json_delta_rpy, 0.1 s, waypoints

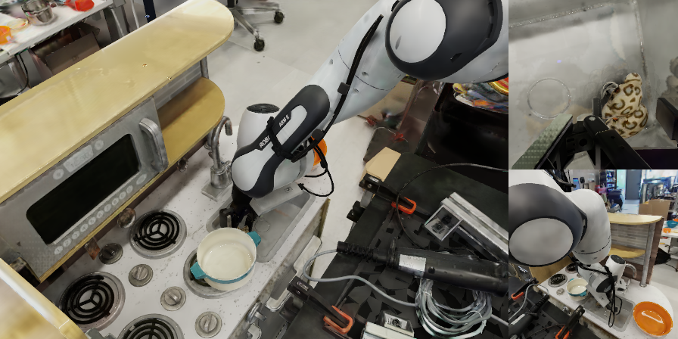R 601 -12 28, -3 30 -95, 17 94 29, 56. Camera 236 403 867, 41 -53 -74, -79 -61 0

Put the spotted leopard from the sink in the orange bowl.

{"arm": {"position": {"x": 3.7, "y": -2.7, "z": -6.7}, "rotation": {"roll": -0.4, "pitch": -1.0, "yaw": -0.3}, "grip": 0.05}}
